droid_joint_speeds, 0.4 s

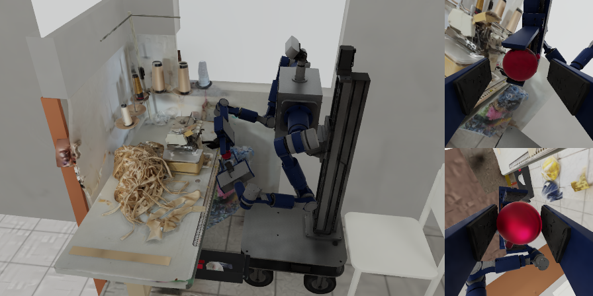R joints -79 115 78 -94 44 98 41, 308 141 176, -15 90 -40, -33 -43 -84, 46. L joints -66 -101 74 -134 -89 88 44, 293 168 175, 37 -93 3, -82 -31 48, 65. Camera 113 1616 1232, 12 -82 -56, -99 -14 0

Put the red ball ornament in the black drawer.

[0.00, 0.00, 0.00, 0.00, 0.00, 0.00, 0.00, 0.99, -0.02, -0.06, 0.10, -0.01, 0.12, -0.03, -0.01, 0.24]
